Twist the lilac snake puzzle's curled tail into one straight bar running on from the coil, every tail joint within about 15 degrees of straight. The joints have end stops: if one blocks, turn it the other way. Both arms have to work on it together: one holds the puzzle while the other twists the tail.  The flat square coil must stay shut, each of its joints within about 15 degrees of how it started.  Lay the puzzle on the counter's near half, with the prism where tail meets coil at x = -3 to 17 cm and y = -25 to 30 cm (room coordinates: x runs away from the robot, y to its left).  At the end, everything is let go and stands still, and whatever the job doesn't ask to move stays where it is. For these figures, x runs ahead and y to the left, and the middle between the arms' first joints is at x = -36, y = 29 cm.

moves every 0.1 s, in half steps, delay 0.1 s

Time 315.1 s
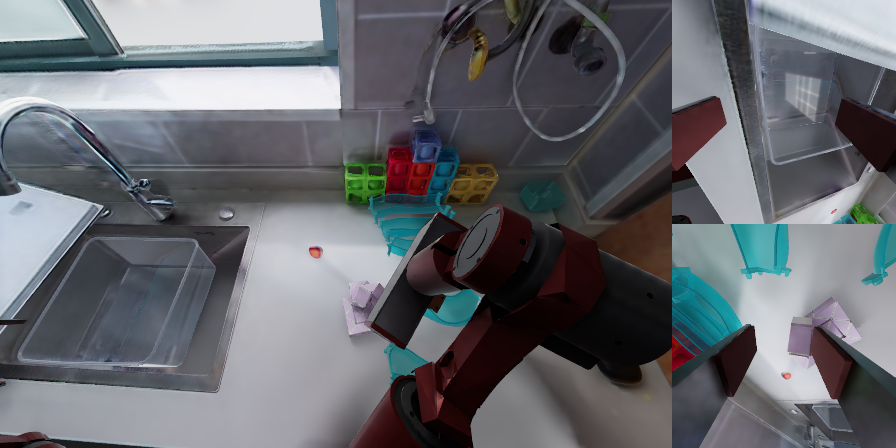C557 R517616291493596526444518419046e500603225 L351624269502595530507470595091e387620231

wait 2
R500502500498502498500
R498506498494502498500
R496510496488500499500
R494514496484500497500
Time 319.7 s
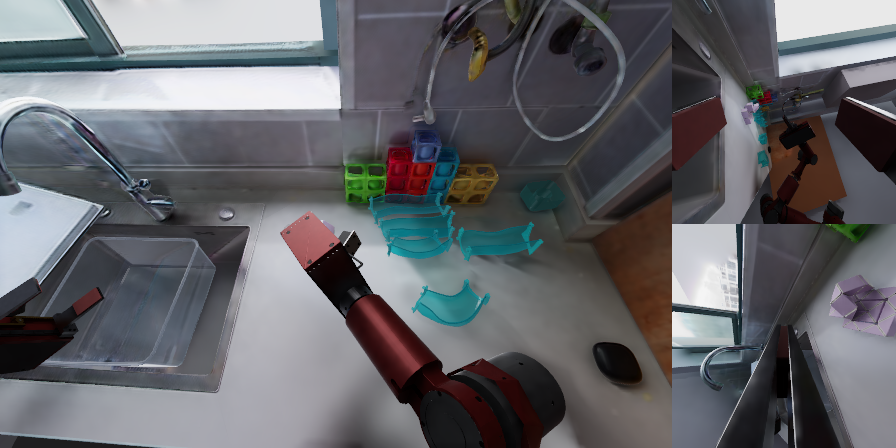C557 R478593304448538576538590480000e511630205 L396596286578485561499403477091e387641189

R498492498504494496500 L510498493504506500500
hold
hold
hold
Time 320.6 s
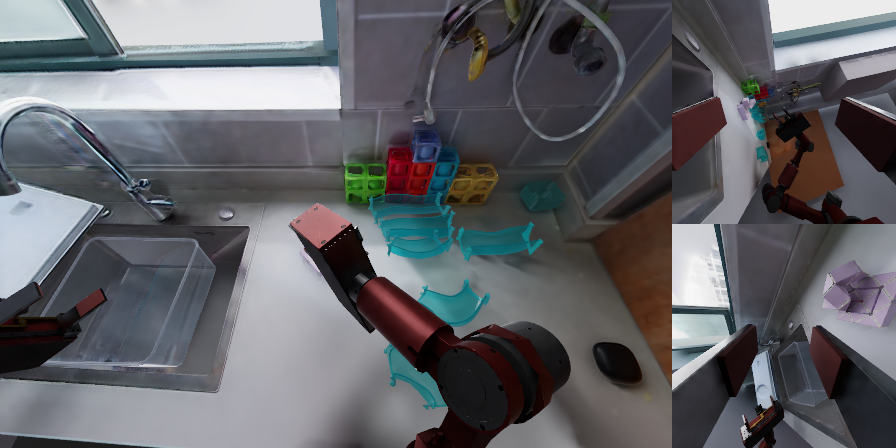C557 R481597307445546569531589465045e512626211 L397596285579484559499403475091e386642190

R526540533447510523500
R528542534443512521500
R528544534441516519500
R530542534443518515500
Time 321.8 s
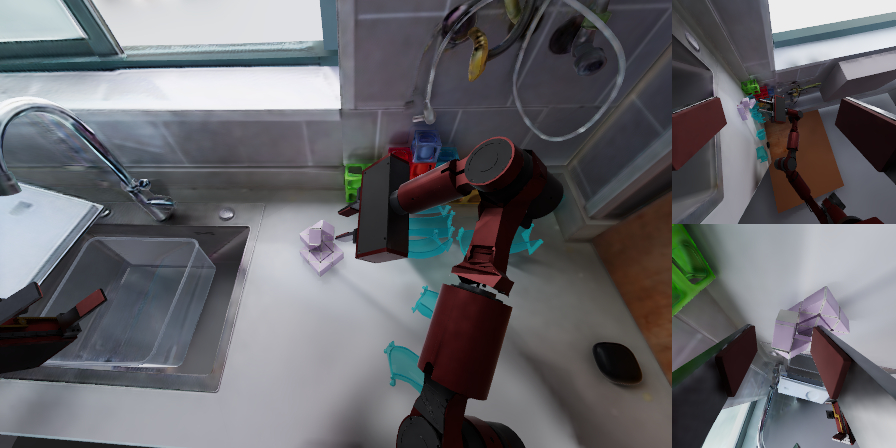C557 R495618323442578524489522403046e522599239 L397596285579484559499403475091e386642190

hold
hold
R498502500498500500500
R496506502
R490512503494500498500
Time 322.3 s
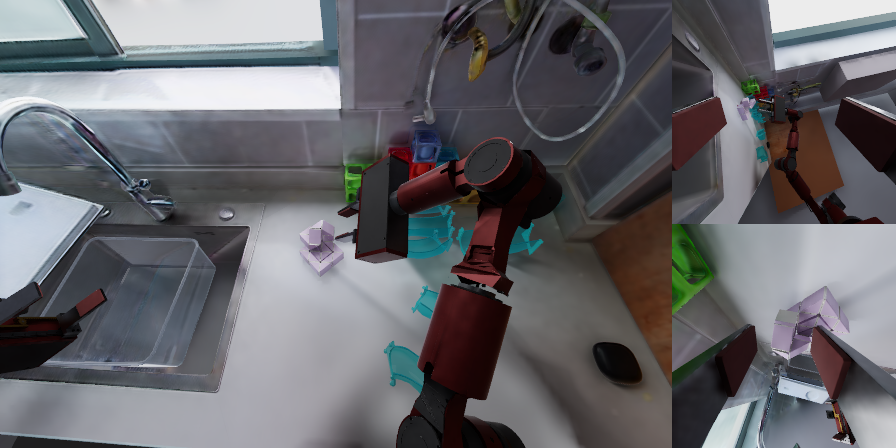C557 R495619323442578523489521403046e522599240 L397596285579484559499403475091e386642190

R488516503490500499500
R486518505488500499500
R484522505486500499500
R484522505486500497500
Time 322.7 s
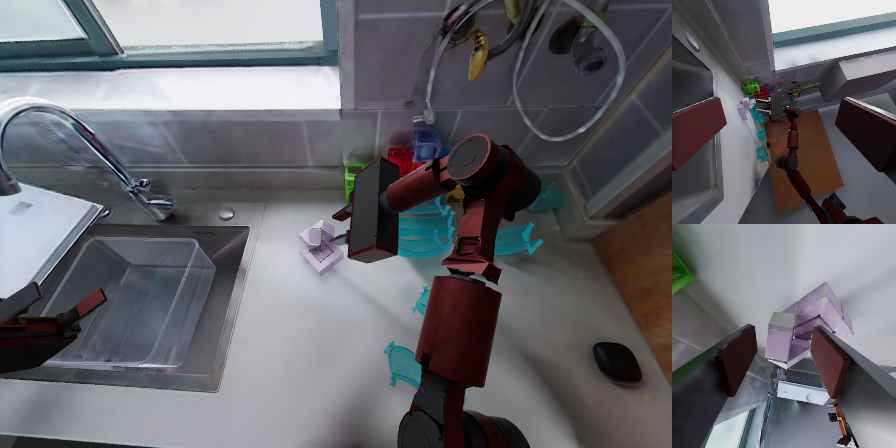C557 R491623324443580516489512401046e523596241 L397596285579484559499403475091e386642190

R484522505486500497500
R484518505488500499500
R486516505490500499500
R492512502492500498500
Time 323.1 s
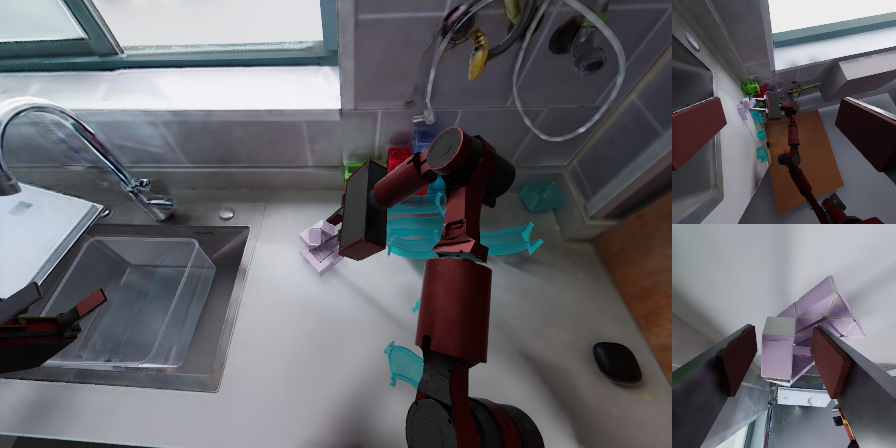C557 R488628325444582509489503401046e524592244 L397596285579484559499403475091e386642190

R494508502
R498504502498500500460
R500502500498500500460
R500500500500500500477
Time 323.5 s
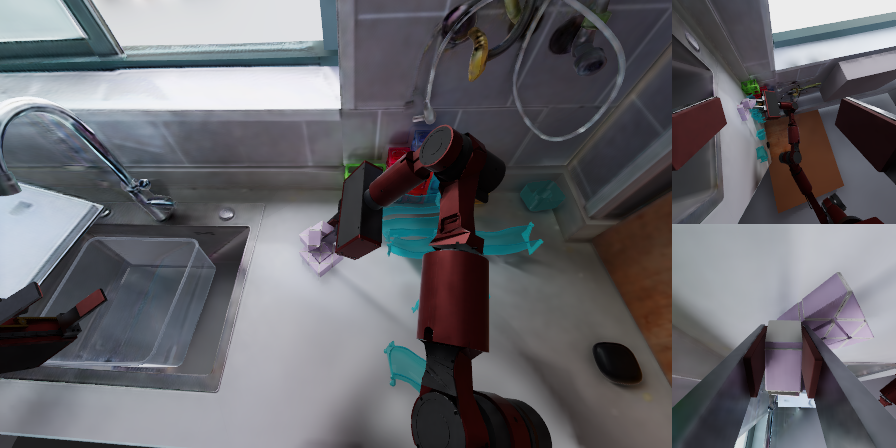C557 R487629325444583507490501401024e525590245 L397596285579484559499403475091e386642190

R500500500500500500477
R500500500500500500477
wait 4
R500496500 L504498500498504500500
R500490500 L510496499
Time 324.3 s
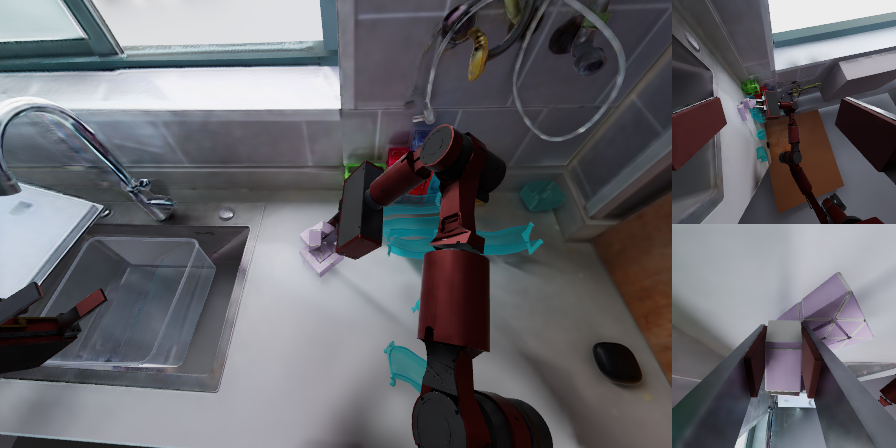C557 R487629325444583507490501401024e525590244 L397596285580484558499403475091e386642190

R496478494510502503490 L514496497498506500500
R489468489518502507490 L518496497498510498500
R481468477525500509490 L522494497498512498500
R478468473531502508490 L524492497496512498500
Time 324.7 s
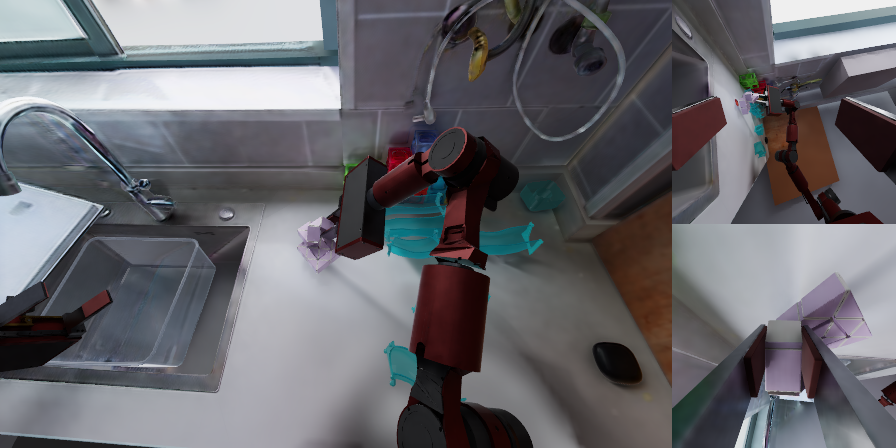C557 R486621324441579518487513402024e519597239 L401596284583485553496403478091e385642192

R474464467538502508490 L528490496496514498500
R470458462546502507490 L532488496496516500500
R465454456552502503490 L536488496494518500500
R465452452556502499490 L538488496494520498500
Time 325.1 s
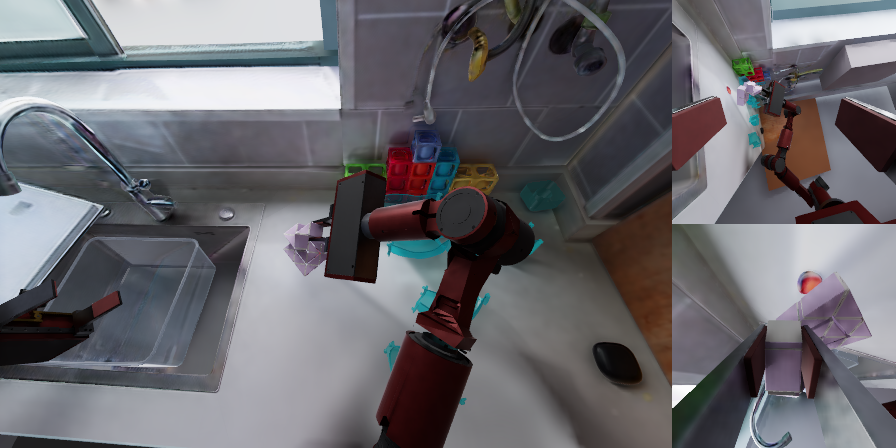C557 R482614317439568540485540410024e509609226 L407594283588485545493402481091e384641196

R469450450560498493490e460568402 L538486496494520498500
R463446446563494486490e470564401 L542486494494520500500
R465452444559486481490 L542486494494520500500
R463446442559480475490 L544486496492522500500
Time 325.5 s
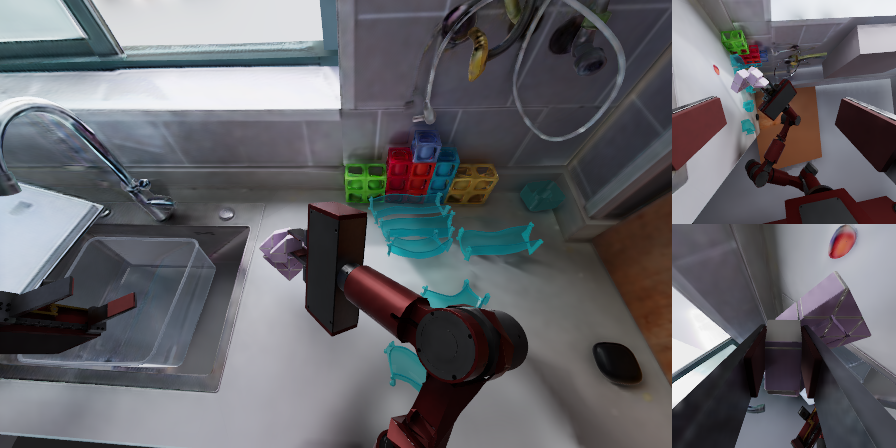C557 R473602305441546566496581441024e501623206 L416591282594487531490401489091e383639203

R465448444554470471490 L544484496492522502500
R469450446550462467490 L544486494494522502500
R473454447546450465490 L542486494494522500500
R473456447542440466490 L540486494492522500500e514478535
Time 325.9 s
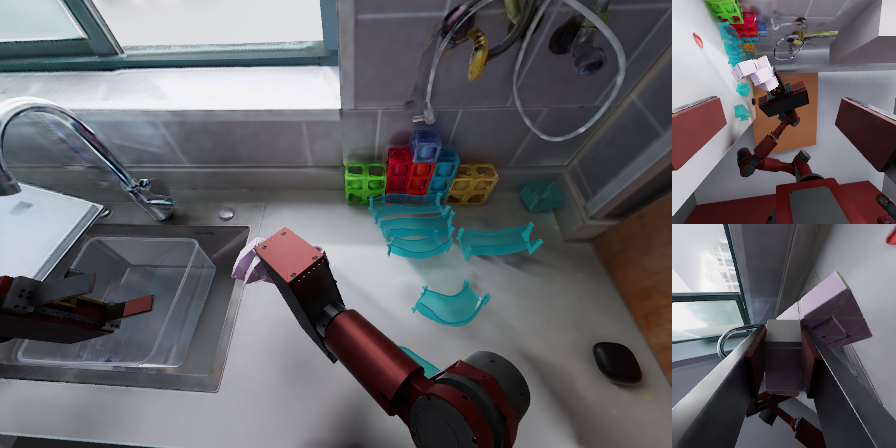C557 R465590293430535562529594481024e508628205 L426588281598489515490401496091e384636210

R479458453538434470490 L540486494492520502500e514476533
R479460455535426474490 L540486496494518502500
R484462459531424480490 L536488496494518502500
R486464461527424486490 L532488496494516502500
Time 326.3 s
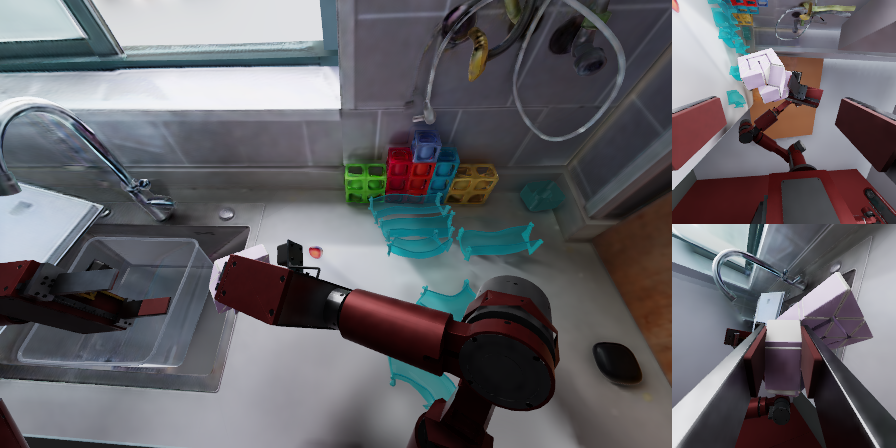C557 R461583284413536534544587521024e519623219 L433586280600491503491400502091e385632216

R490468465522428495490 L530488496494514502500
R490470468516432499490 L528490496496514502500
R492476472512444501490 L522492497496512502500
R493478476510452503490 L518492497496510502500
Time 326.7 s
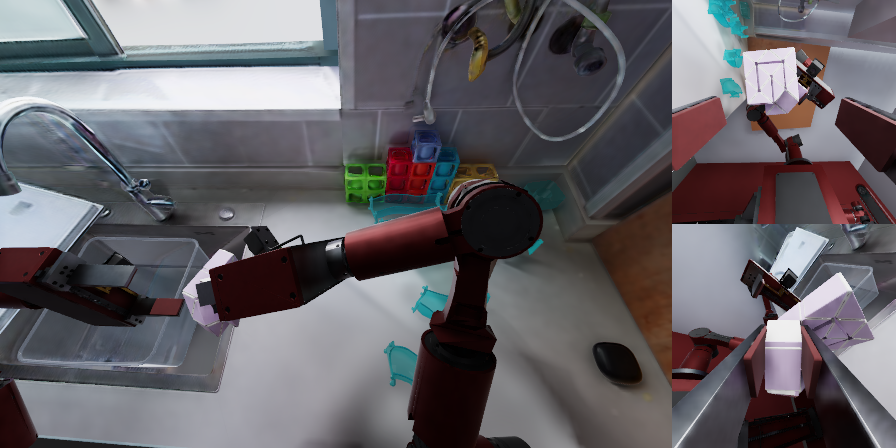C557 R458576276408537488524579556024e525609234 L439584279599493492494400507091e386629221

R495484482506462506490 L514496497498508502500
R495486486504470506490 L512496497
R498494492502484502490 L506498500
hold
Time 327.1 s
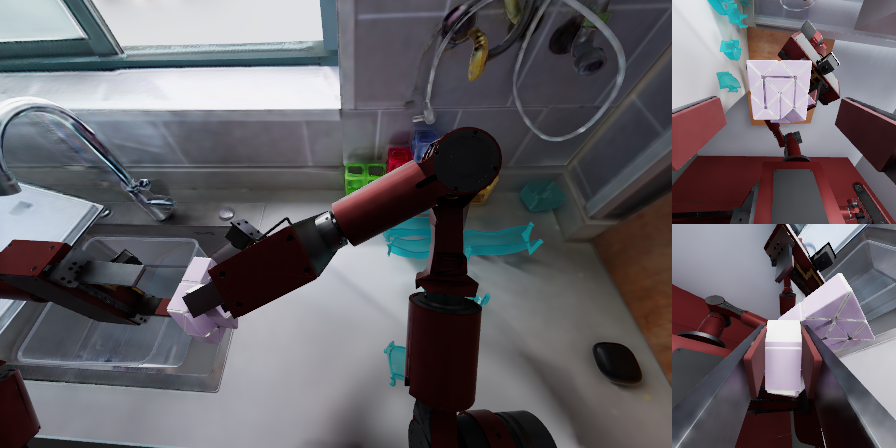C557 R458574273411535470509577563024e525602239 L442583279599494488495401508091e386627223

hold
hold
L506498500
L512500499500502500500
L522500499500502498500
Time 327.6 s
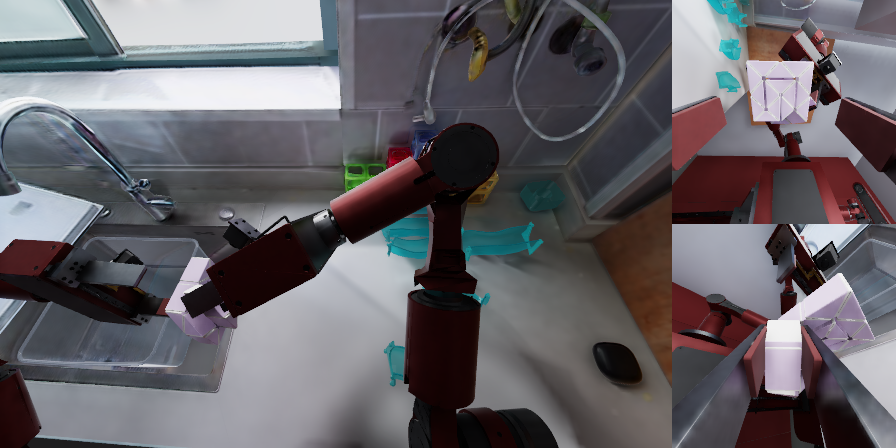C557 R458574273411535470509577563024e525602240 L443583279599494488495401509091e387627222

L528500500500502496500
L534500498
L540498498500502496500
L538498496
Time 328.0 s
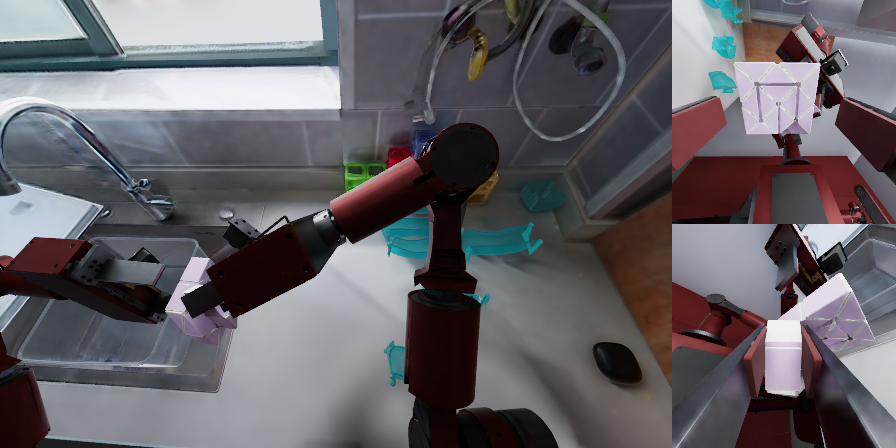C557 R458574273411535470509577563024e525602240 L450582279599491486492401508091e391626221

L534498494
L524498497
L516498497
L508500500500500500463
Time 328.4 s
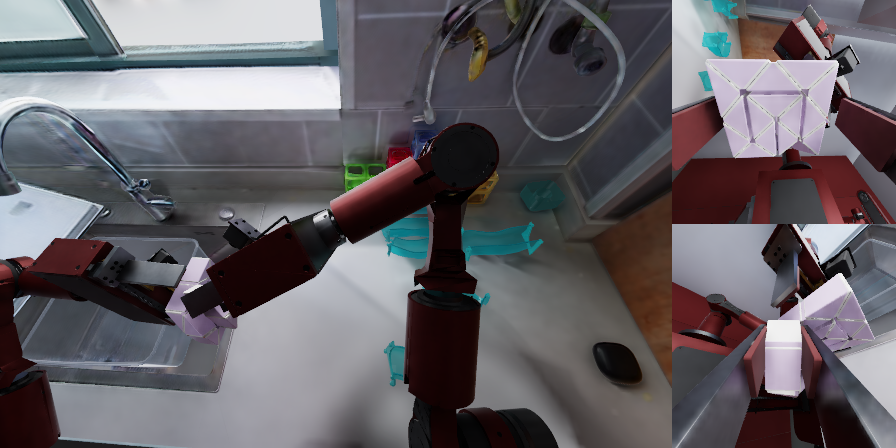C557 R458574273411535470509577563024e525602240 L455582278599491486492401508091e394625220

L502500500500500500463
L500500500500500500486
L500500500500500500489
L500500500500500500489
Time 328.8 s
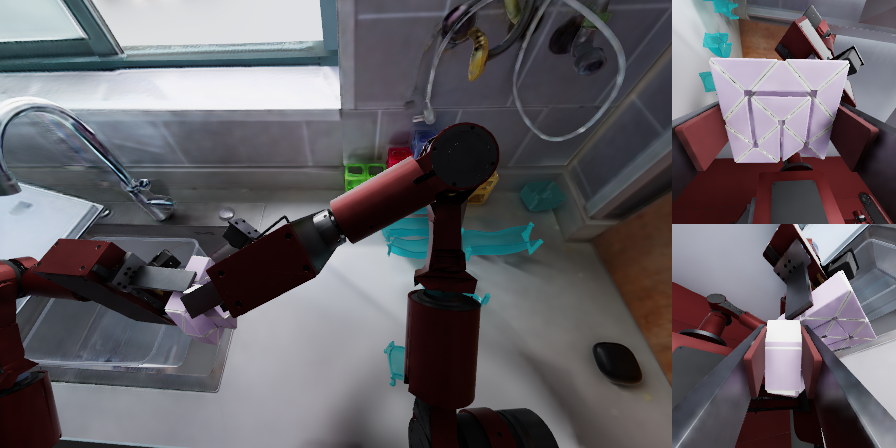C557 R458574273411535469509577563024e525602240 L456582278599491486492401508066e395625220

L500500500500500500489
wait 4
R500500500500500500516
R500500500500500500516
R500500500500500500508
hold
hold
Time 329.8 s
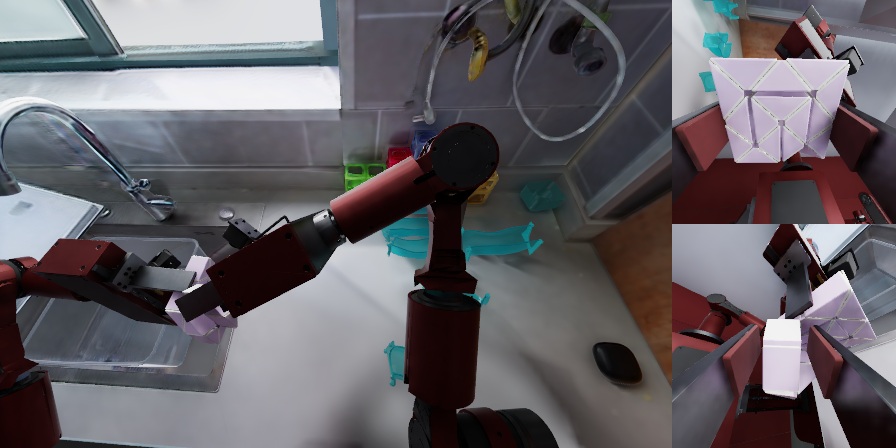C557 R458574273411535469509577563039e525602239 L456582278599491486492401508066e395625219

hold
R500498506498504504500 L500498502498496498490
R503494510496510506500 L500498506496494496490
R505490518495518510500 L503498512491490490490
R503490524491522515500 L505496516487486487490
R501492526491526515500 L505494516485486485490
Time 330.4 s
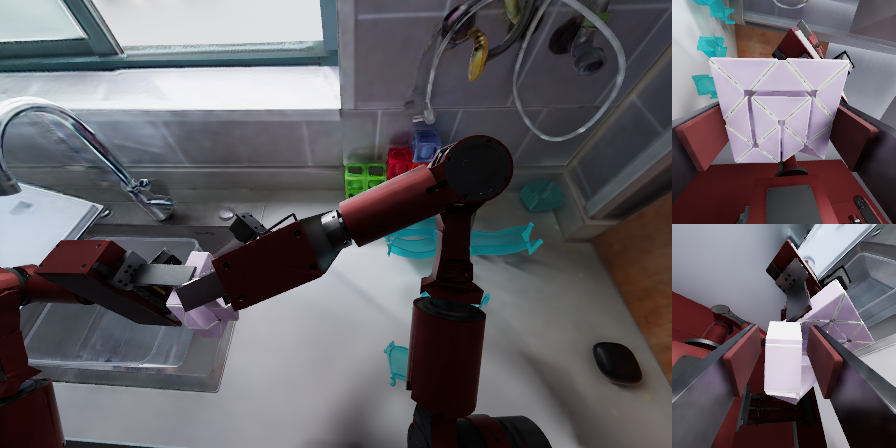C557 R458572276407529477510579560039e525605237 L456582279599485492486402512066e397626216

R497492526491526513500 L503494516485486485490
R495494520494520508500 L503496512487490489490
R497498512496514504500 L502498508492494492490
R498500506498506502461 L500500504496496496490
